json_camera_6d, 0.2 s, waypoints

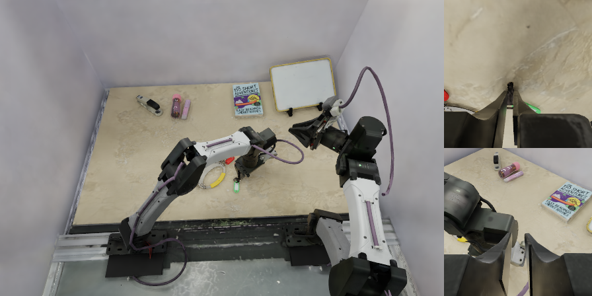R 225 -63 721, -74 -52 43, 67 -63 40, 16. L 82 111 943, 8 48 87, 58 69 -43, 7. Camera 879, -1 -52 -86
{"right": {"position": [0.225, -0.063, 0.721], "rotation": [-0.061, -0.584, -0.810, 0.667, -0.627, 0.402], "gripper": 0.016}, "left": {"position": [0.082, 0.111, 0.943], "rotation": [0.813, -0.538, 0.224, 0.577, 0.693, -0.432], "gripper": 0.007}}

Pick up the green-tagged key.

{"right": {"position": [0.216, -0.060, 0.717], "rotation": [-0.066, -0.567, -0.821, 0.608, -0.675, 0.418], "gripper": 0.016}, "left": {"position": [0.069, 0.094, 0.903], "rotation": [0.825, -0.560, 0.080, 0.532, 0.720, -0.446], "gripper": 0.000}}
